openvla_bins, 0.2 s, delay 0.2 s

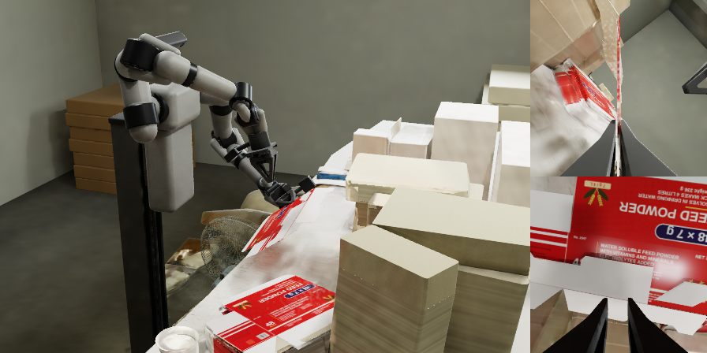R 13 4 1726, 27 95 18, 26 -25 93, 15. L 84 81 1879, 18 3 -98, -60 -79 -13, 3. Camera 841, 0 -94 -34

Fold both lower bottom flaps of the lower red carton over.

124 131 120 121 122 128 46 131 132 134 136 121 141 0
